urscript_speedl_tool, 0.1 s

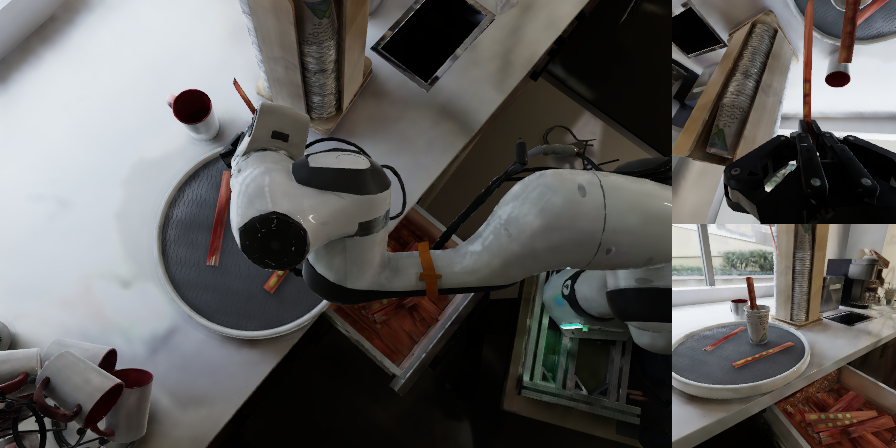R -116 720 339, -16 69 71, -90 20 -40, 5. Camera 1131, 0 97 24, 100 0 0

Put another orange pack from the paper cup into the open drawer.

speedl(in_tool([0.004, -0.003, -0.005, 0.02, 0.03, 0.04]), a=5)
rq_move(255)
